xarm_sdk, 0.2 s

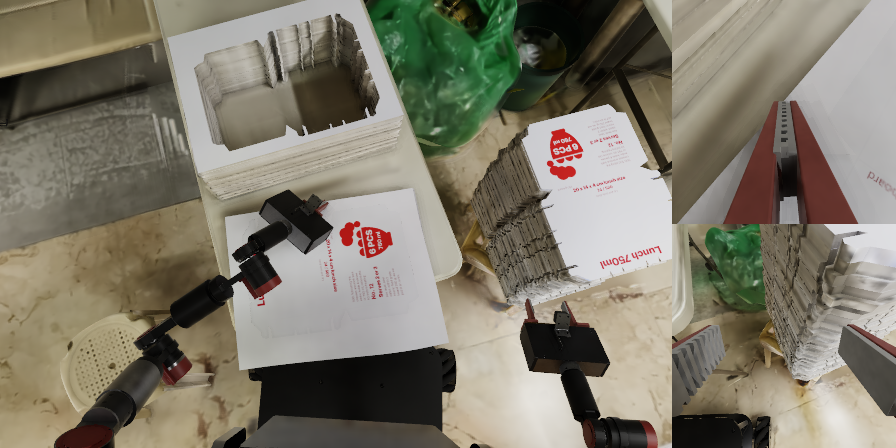R 317 -412 86, 79 -2 -61, -2 -100 1, 70. L 535 95 52, 55 -43 -71, -62 -79 0, 0. Camera 199 17 1141, 26 4 -97, 6 -100 -2
right.set_servo_cartesian([317.5, -411.5, 86.1, 178.8, -52.0, -0.1])
right.set_gripper_position(850)
left.set_servo_cartesian([534.9, 94.9, 52.4, -179.8, -44.6, -38.3])
left.set_gripper_position(0)

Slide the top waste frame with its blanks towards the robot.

right.set_servo_cartesian([317.5, -411.4, 86.0, 178.8, -52.0, -0.2])
left.set_servo_cartesian([535.1, 94.7, 49.4, -180.2, -44.5, -37.6])
